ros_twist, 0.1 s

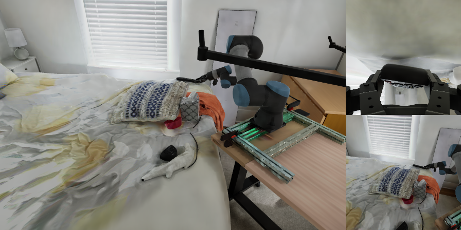R 810 -134 43, 68 57 -46, -64 76 0, 46. Camera -539 966 800, 71 -45 -54, -53 -85 0

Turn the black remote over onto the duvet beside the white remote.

twist: {linear: {x: 0.000, y: 0.000, z: 0.000}, angular: {x: 0.00, y: 0.02, z: 0.01}}
gripper: {position: 0.070}
